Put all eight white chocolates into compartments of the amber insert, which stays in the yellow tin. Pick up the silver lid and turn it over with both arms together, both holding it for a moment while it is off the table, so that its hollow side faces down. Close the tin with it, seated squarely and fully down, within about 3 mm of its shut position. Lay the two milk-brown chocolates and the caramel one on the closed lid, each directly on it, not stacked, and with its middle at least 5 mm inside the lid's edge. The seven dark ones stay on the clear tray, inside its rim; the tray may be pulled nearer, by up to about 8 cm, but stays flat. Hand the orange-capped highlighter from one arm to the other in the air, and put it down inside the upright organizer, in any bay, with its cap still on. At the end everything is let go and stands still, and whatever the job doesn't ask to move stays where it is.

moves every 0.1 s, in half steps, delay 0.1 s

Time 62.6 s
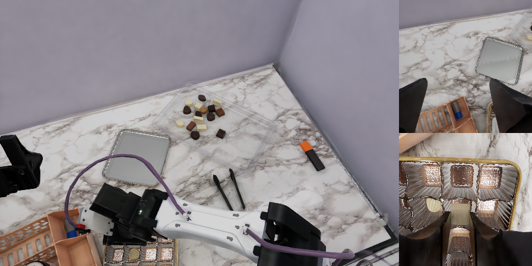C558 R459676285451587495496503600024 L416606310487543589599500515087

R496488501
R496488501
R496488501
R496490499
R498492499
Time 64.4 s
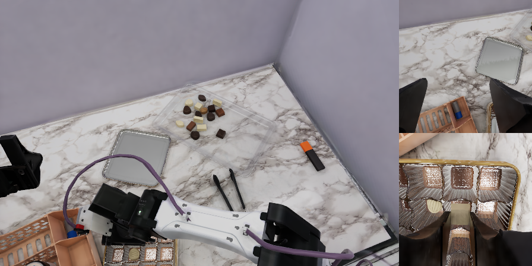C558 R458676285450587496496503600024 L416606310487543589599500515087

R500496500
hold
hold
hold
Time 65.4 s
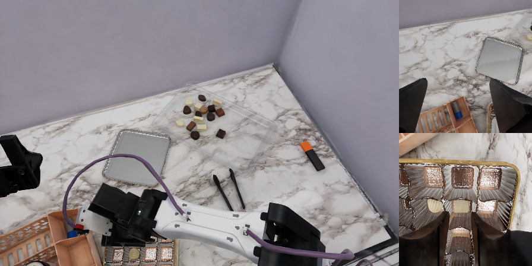C558 R458675285450587496496502600029 L416606310487543589599500515087

R502398501506502521500
R500396519505504523500
R503412535504508518500
R504452565503514511500
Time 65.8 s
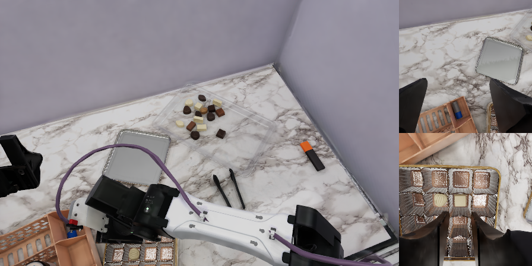C558 R457660285441581499496498600029 L416606310487543589599500515087

R505480586500518506500
R509496606496522505500
R509508611497522503500
R509524606494520500500
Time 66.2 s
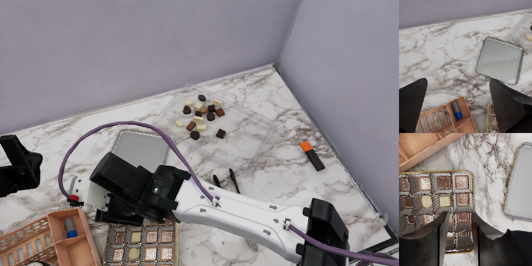C558 R457652297436577505504496600029 L416606310487543589599500515087

R508542597492518497500
R513554595491518497500
R516554596491518497500
R518548599491518497500
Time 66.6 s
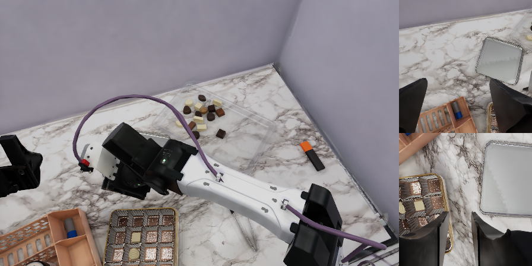C558 R458651310435575512513496599029 L416606310487543589599500515087

R517542601492518499500
R521544600491518501500
R527550596490518499500
R532552595489518501500
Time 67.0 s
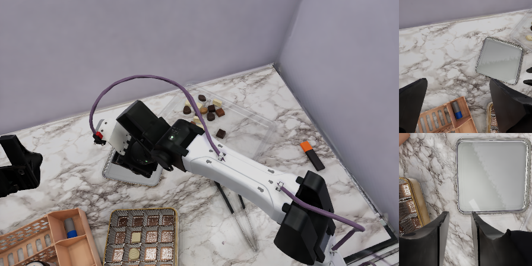C558 R461652326435574518523496597029 L416606310487543589599500515087

R531552597491518501500
R534554594491518501500
R533552596493518502500
R536552594492518504500
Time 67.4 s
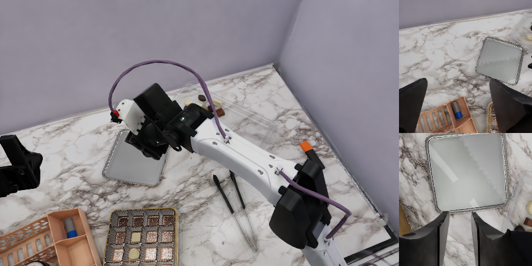C558 R467654340436573524532497595029 L416606310487543589599500515087

R539552593492518504500
R540554594494518504500
R542552596496518507500
R542552594496518507500
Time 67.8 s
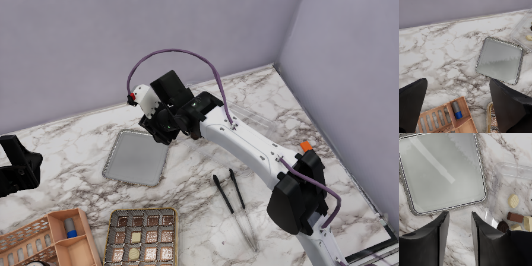C558 R473656353438573529541498591029 L416606310487543589599500515087

R544550595496518507500
R544548597497518508500
R547548594497518508500
R543560586497516508500
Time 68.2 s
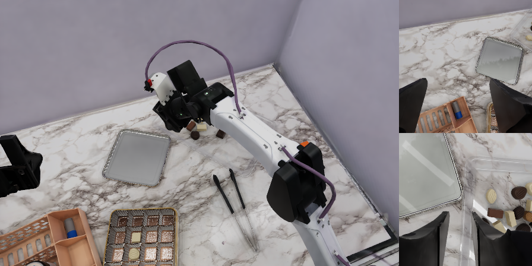C558 R481659365440572535549499587029 L416606310487543589599500515087

R536570575496512507500
R527574564496510505500
R519568551496508505500
R509566537496504505500
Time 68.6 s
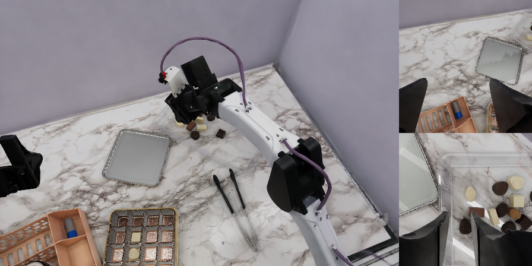C558 R487664375442571538555500584029 L416606310487543589599500515087

R501558530496504505500
R498558525496502505500
R499562523495502503500
R500562519495502503500
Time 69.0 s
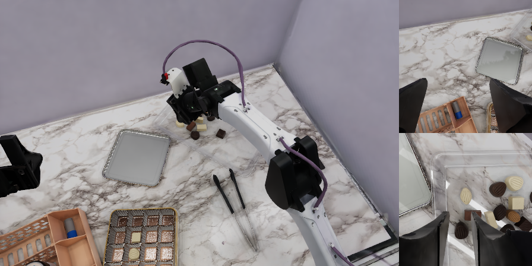C558 R488668377442571539555500583029 L416606310487543589599500515087

R502558520
R502556520
R502556520
R503558516495502503500
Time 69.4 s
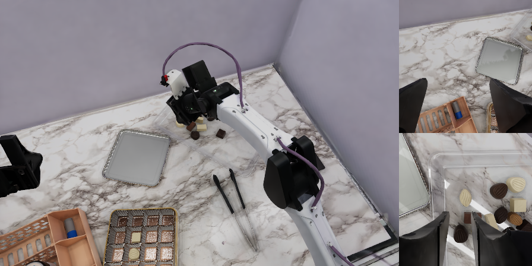C558 R487669378441571539555500583029 L416606310487543589599500515087

R506558515493502502500
R506554513493502502500
R506550513493502502500
R506546513493502502500
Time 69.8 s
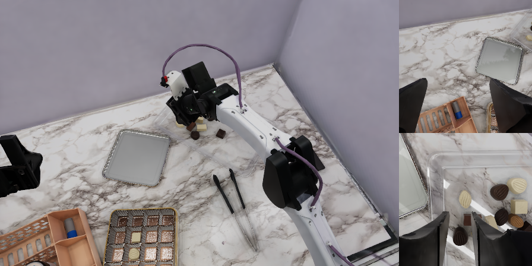C558 R487671378441571539555500583029 L416606310487543589599500515087

R506546513495502503500
R506540513
R506526508
R503512503
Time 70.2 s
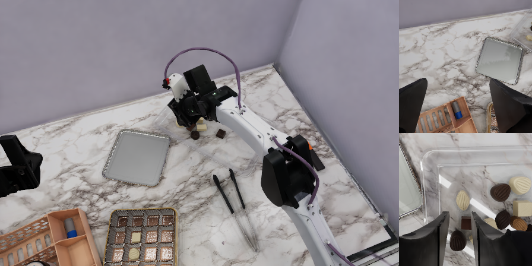C558 R488676379441572538556502583029 L416606310487543589599500515087

R499504497
R498506493
R501508492
R501506492
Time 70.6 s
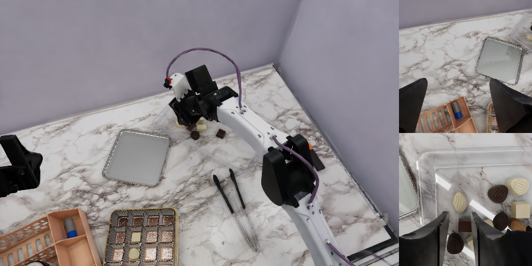C558 R488677380441571538556502583029 L416606310487543589599500515087

R499500496
R499496497
R499494497
R499492497
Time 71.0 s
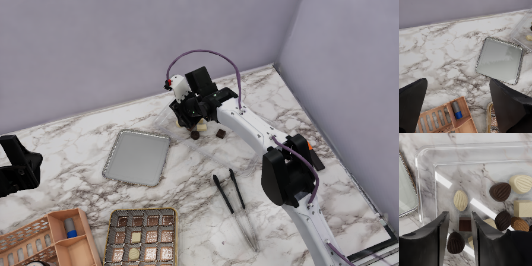C558 R488678380441572538556503583029 L416606310487543589599500515087

R498494499
R498494499
R500494500
R500494500
R502494501
R500494500
R502494501
R500494500
R493506502502498501500
R487514502
R484522505504496501500
R485522506504496501500
R483526507506494502500
R479532506503494503500
R479540506503494503500
R478546503504492501500
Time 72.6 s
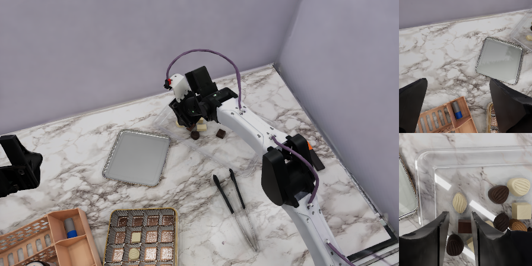C558 R487677381440570539556502583029 L416606310487543589599500515087

R478542501502494501500
R480538502502494501500
R480538502502494501500
R480532502502494501500
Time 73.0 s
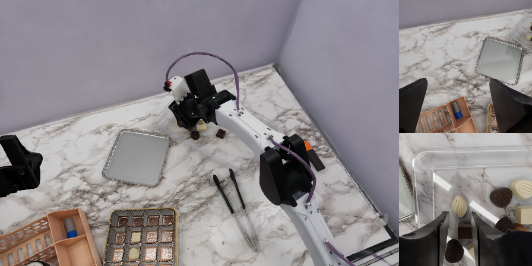C558 R487680381440570538556503583029 L416606310487543589599500515087

R482524503504494501500
R482516503504494501500
R482510504506494502500
R482510504506494502500
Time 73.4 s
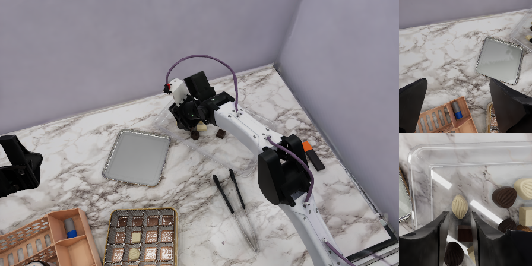C558 R487683381440571538556503583029 L416606310487543589599500515087

R482510504506494502500
R482510503506494502500
R489508501
R495504503
hold
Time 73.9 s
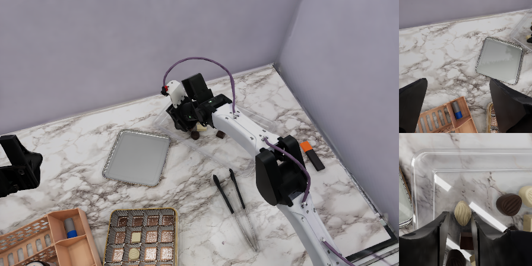C558 R484684381439570538554502584029 L416606310487543589599500515087

R504502501
R504504499
R504504499
R504504499
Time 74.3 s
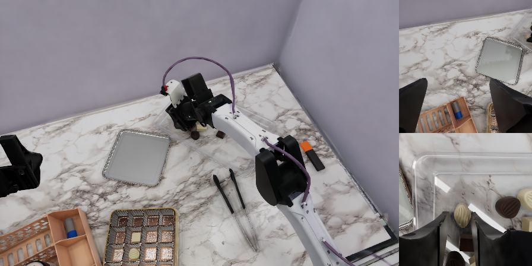C558 R484684381438569538553501585029 L416606310487543589599500515087

R505504497
R505504497
R505504497
R505504497
R505504497
R503504497
R503504497
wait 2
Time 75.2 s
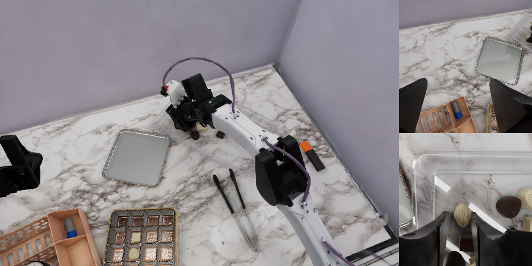C558 R484684381438569538553501585029 L416606310487543589599500515087

hold
hold
hold
R500496500500500500480
R500496500500500500480
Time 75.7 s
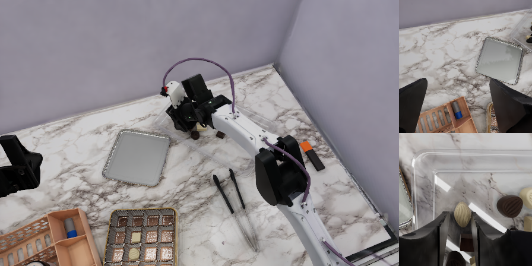C558 R484685381438569538553501585026 L416606310487543589599500515087

R500496500500500500485
R500496500500500500488
R500496500500500500488
R500498500500500500488
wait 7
R503470499501500503490
R505444497
R503414491505500504490
R499388483506498506490
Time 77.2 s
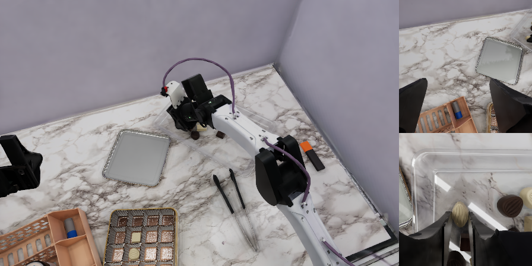C558 R484685380439570537553502585021 L416606310487543589599500515087

R480378464507496504490
R467378449509494505490
R460404438506492502490
R453434421501490498490
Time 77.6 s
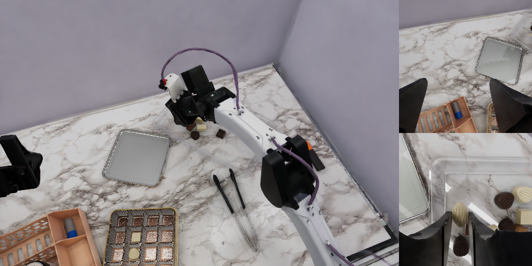C558 R483672377437569537552501586021 L416606310487543589599500515087

R453456415497490495490
R459466415496492492490
R476468439
R476458439501498498490
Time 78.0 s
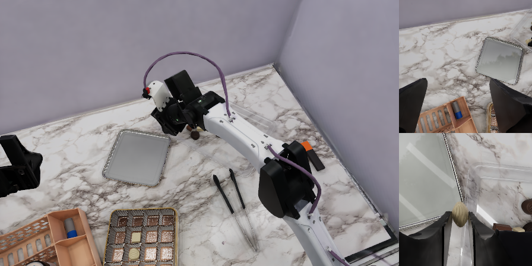C558 R475669365437571531545501590021 L416606310487543589599500515087

R475452435501498498490
R470448425501496496490
R472448440
R470452433503496499490
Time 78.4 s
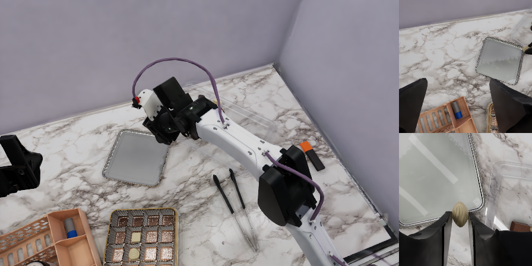C558 R470667355438574527541501591021 L416606310487543589599500515087

R475458429501496498490
R476460420499496496490
R482460439
R478458434503494499490
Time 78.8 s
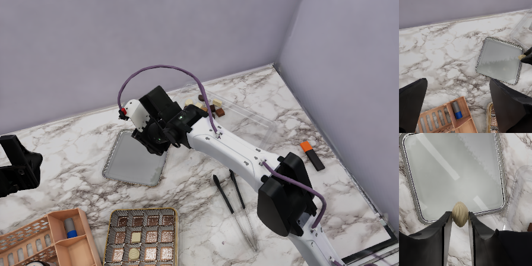C558 R466665346439575524537501593021 L416606310487543589599500515087

R479460430501494498490
R479462419501494496490
R482464435
R480466428503494499490
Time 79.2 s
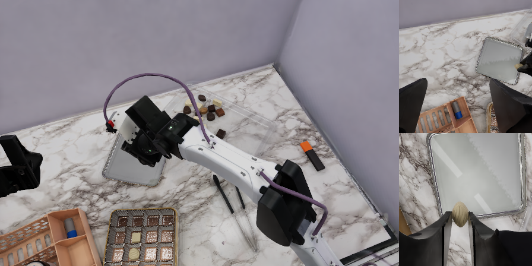C558 R462663336439577520532501595021 L416606310487543589599500515087

R482468427503494499490
R480468420501492498490
R485468438
R482468433502492501490
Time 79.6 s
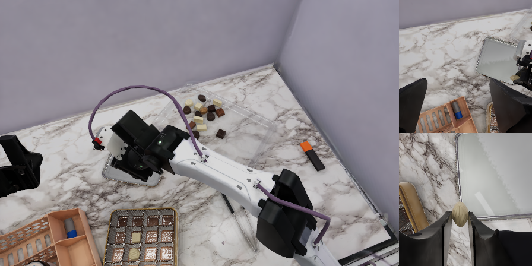C558 R457663323440579515525501597021 L416606310487543589599500515087

R484470429502492501490
R483470418502490501490
R486468434502494501490
R484470429504492501490
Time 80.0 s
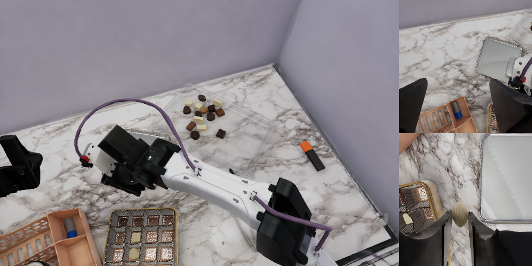C558 R454662313441580511519501598021 L416606310487543589599500515087

R484474427504492501490
R485476419504490501490
R487474437503494503490
R485474430503492503490
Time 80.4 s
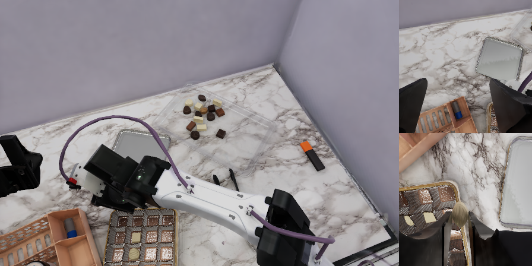C558 R451663301442581506512501599021 L416606310487543589599500515087

R487474430503492505490
R485476419503490505490
R487474437503492505490
R484472435504492508490
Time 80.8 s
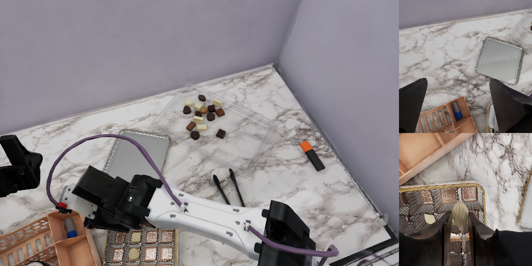C558 R450664292443582503506501600021 L416606310487543589599500515087

R487472445504494508490
R490474448503494505490
R489472450502494507490
R489472458504496508490
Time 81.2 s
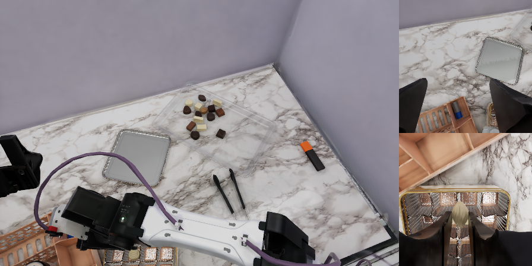C558 R448665282444583498499501600021 L416606310487543589599500515087

R493480470503498505490
R495486484
R497492491
R498496493501504503490
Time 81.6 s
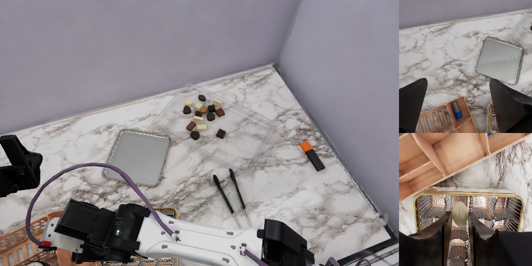C558 R447665276444583496495501600021 L416606310487543589599500515087

R497500491
R493498489501502503490
R494500487
R494500492
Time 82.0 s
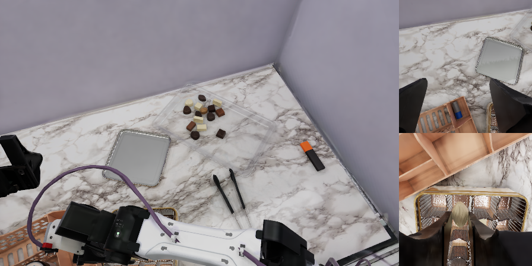C558 R447666275445583496495502600021 L416606310487543589599500515087

R496500494
R495500496
R495500496
R494500498
R494498498
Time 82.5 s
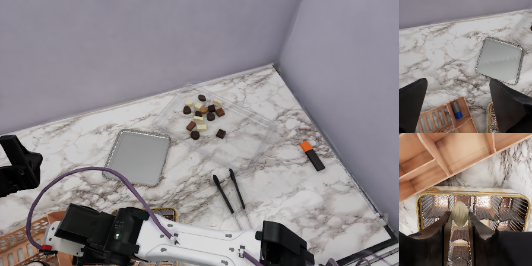C558 R447666274445583495495502600021 L416606310487543589599500515087

R496498499
R496496499
R498494499
R497492501
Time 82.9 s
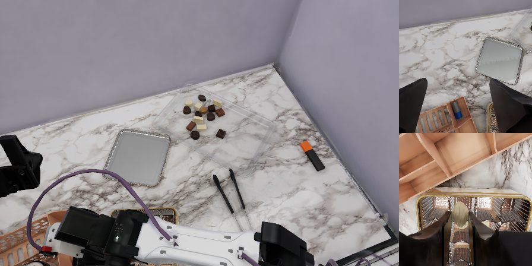C558 R447667274445583496496501600021 L416606310487543589599500515087

R497492501
R500492500
R500492500
R500492500
R500492500
R500492500
R500492500
R500492500
R500494500
R500494500
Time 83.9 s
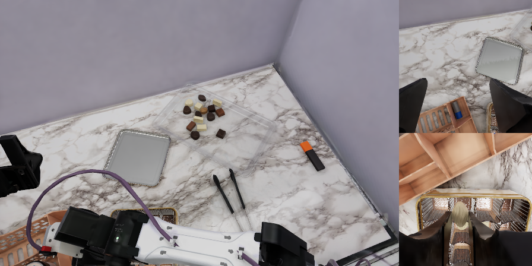C558 R446667274444583497496501600021 L416606310487543589599500515087

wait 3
R503514505499500496490
R504528512500500494490
R504528512500500494490
R505536510499500491490
R506544508499500489490
R506550506499500489490
R506556506498500487490
R506556506498500487490
R506562506498500487490
R506568506498500487490
R506568508498500487490
R506574506499500485490
R506578506497500484490
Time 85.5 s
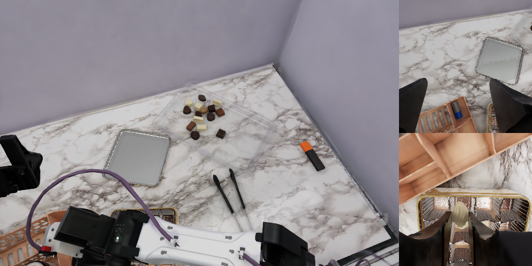C558 R446666274444583497496501600021 L416606310487543589599500515087

R506576506499500485490
R506570508499500485490
R504564508498500487490
R504560508497500489490
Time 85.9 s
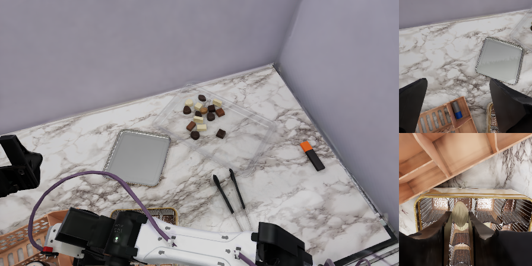C558 R447669274446584497496502600021 L416606310487543589599500515087

R504558508497500489490
R504556508499500489490
R504550506499500489490
R503534505500500494490
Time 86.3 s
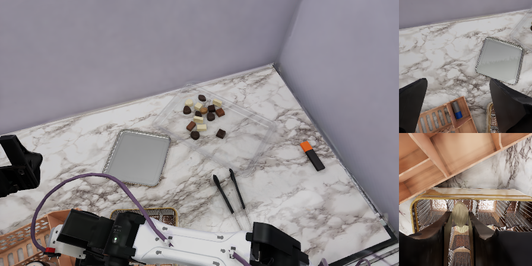C558 R447673274449586496496502600021 L416606310487543589599500515087

R501512504
R498492506
R496488505
R496490505
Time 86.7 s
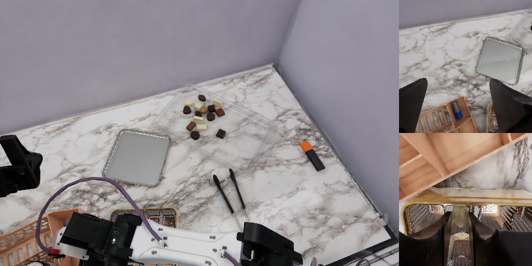C558 R448678273451587495496503600021 L416606310487543589599500515087

R497490503
R497490503
R497490503
R497490503
R497490503
R497490501
R498490499
R498492499
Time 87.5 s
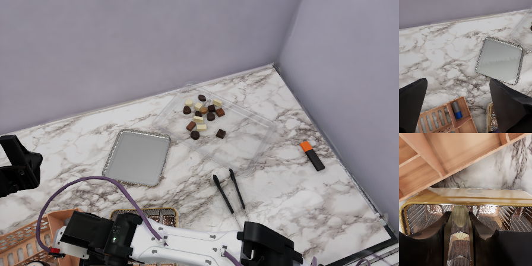C558 R448678274451587496496503600021 L416606310487543589599500515087

R498492499
R498492499
R501492498
R501492498
R500492500
R500492500500500500514
R501494498500500500505
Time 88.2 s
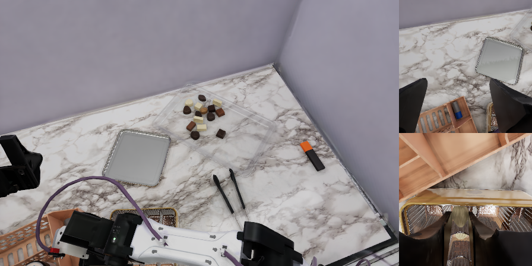C558 R447678274451587496496503600021 L416606310487543589599500515087

R500494500
R501494498
R501494498
R501496498
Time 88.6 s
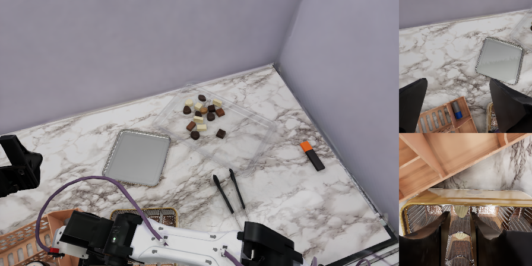C558 R447677274450587496496503600026 L416606310487543589599500515087

hold
R503502497
R505504497
R505478497501498503500
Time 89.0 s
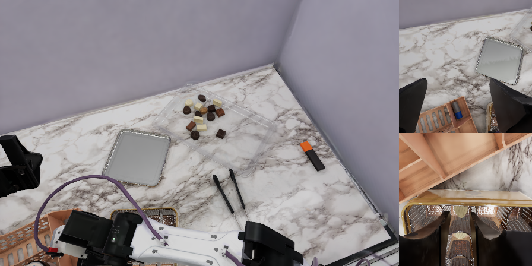C558 R447676274450586496496502600026 L416606310487543589599500515087

R503450497501498509500
R503422499502500513500
R503408499503500518500
R506414513503500516500
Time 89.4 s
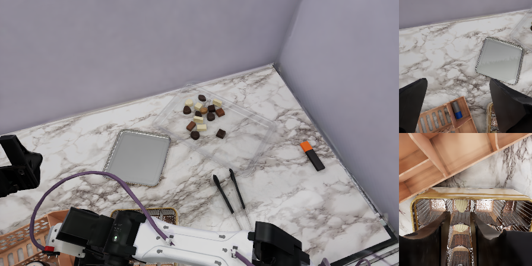C558 R447668274446584497496501600026 L416606310487543589599500515087

R509430528502500513500
R515466556499500508500
R520490580
R520504591496498505500
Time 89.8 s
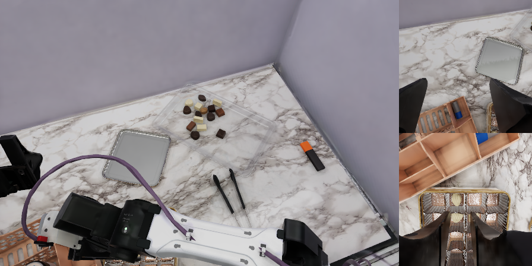C558 R448655279439579499497499600026 L416606310487543589599500515087

R520510591496496505500
R518510584496494505500
R518512578496492507500
R508512551496492505500
